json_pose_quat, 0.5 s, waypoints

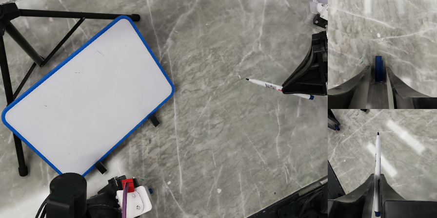R 248 -324 119, 39 79 -47, 64 -60 -48, 9. L 187 28 19, -3 -87 -50, -100 4 -1, 28. Camera 143 -4 755, 25 -12 -96, -44 -90 0
{"right": {"position": [0.248, -0.324, 0.119], "rotation": [0.385, -0.825, -0.229, -0.344], "gripper": 0.009}, "left": {"position": [0.187, 0.028, 0.019], "rotation": [0.358, 0.599, -0.625, 0.350], "gripper": 0.028}}

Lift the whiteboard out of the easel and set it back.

{"right": {"gripper": 0.000}, "left": {"position": [0.192, 0.063, 0.064], "rotation": [0.383, 0.625, -0.587, 0.345], "gripper": 0.030}}
